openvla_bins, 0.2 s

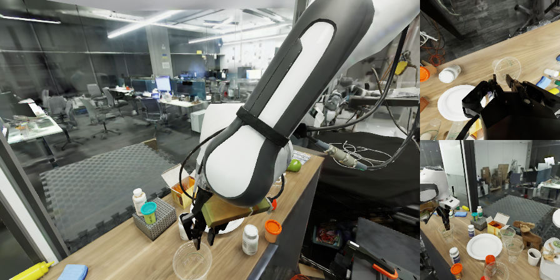R -15 253 430, -14 95 28, -88 1 -47, 27. Camera 541, -5 -92 -40

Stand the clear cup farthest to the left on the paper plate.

128 129 128 128 128 128 85
